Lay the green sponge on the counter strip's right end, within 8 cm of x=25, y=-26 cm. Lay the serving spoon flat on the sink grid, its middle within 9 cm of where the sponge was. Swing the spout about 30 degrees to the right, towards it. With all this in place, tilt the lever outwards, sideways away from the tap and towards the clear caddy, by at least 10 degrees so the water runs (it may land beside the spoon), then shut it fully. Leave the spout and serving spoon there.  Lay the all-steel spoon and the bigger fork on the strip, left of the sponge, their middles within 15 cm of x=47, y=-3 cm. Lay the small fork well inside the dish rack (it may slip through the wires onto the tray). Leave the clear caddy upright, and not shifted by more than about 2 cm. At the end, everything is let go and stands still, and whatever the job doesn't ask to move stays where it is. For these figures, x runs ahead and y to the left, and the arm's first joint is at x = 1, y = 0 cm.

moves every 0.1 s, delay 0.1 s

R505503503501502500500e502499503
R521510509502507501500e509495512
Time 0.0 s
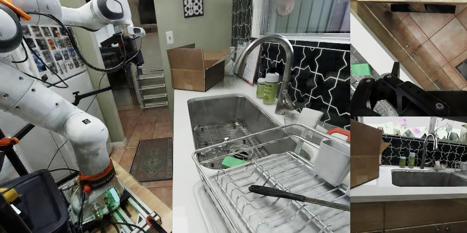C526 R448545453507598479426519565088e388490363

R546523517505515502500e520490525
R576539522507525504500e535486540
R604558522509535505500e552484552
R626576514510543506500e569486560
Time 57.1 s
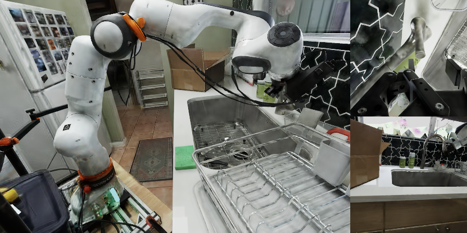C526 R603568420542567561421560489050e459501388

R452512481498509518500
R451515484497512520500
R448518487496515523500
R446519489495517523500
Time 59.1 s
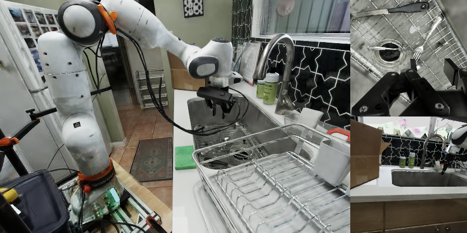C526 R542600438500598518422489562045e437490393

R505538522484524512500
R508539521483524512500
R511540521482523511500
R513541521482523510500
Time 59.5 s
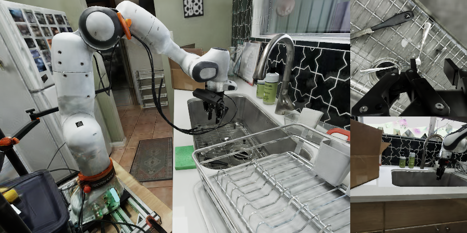C526 R538611447491599507438489578045e444495400

R516543520483520508500
R517545519485517506500
R518542514487513505500
R517541510490509503500
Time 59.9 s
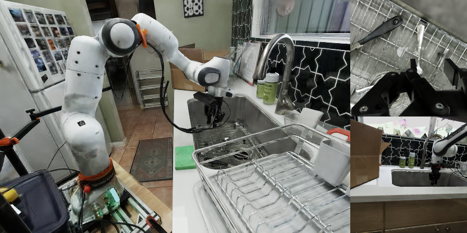C526 R537622456483599498453494588045e452502410

R517538506492506502500
R515534504494505501500
R515530503495504500500
R516523501496504499500
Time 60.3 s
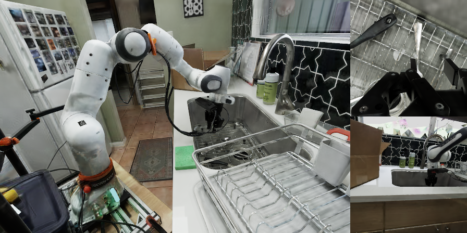C526 R537633460480598494456497590045e457509415

R515520499497503499500
R514518497497503499500
R513517497497503499500
R512517496497503499500
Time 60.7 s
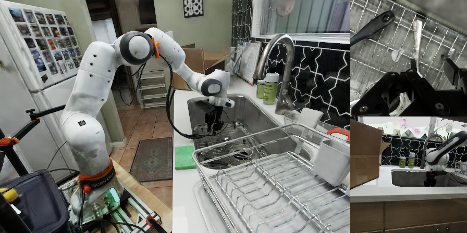C526 R537637461480598493457498590045e459511417

R512517496497503499500
R512517496497504499500
R512517496498504499500
R512514496498504499500
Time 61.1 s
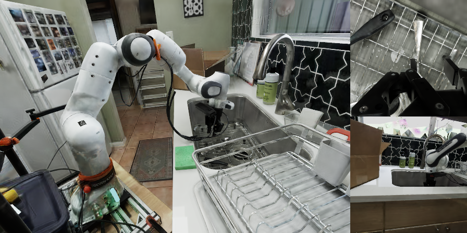C526 R537640461480598493456498590045e459513417

R511511496498503499500
R511508496498503499500
R511507496498503499500
R511507496498504499500
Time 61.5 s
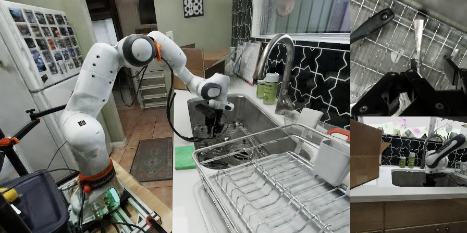C526 R537642461481598493456498590045e460513418

R511507495498504500500
R510506495498503500500
R509505496
R506503497
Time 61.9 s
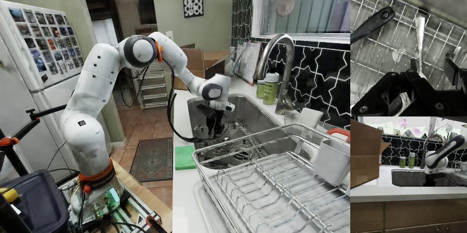C526 R539643460481598493459499591045e461514418

R503500499
hold
R498497500
R497497499
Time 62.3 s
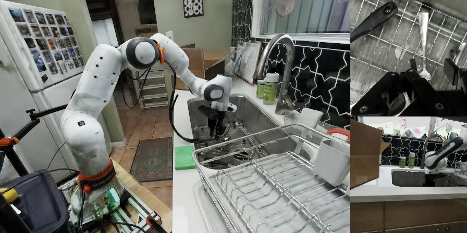C526 R541644460481598492460500591045e462516418

R497498499
R497499499
R498499499
R498499499
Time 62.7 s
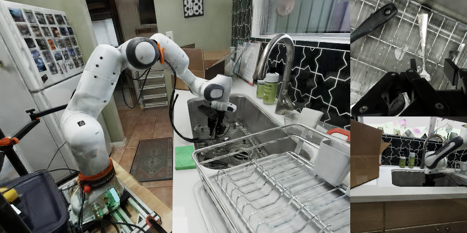C526 R540644460481598491459500591045e462516418

R499499499
R499499499
R499499499
R499499499
R499499499
R499499499
R498499499
R498499499
R499513501500498498489
R500526501501497497489
R500527502501497497491
R501533502501497497500
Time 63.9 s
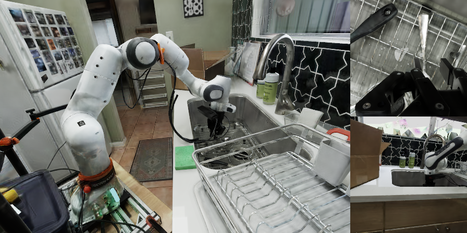C526 R539646460481598491459500591034e463516419

R503533501501497497500
R504532501502497497500
R505529501502498498500
R505523501502498498500
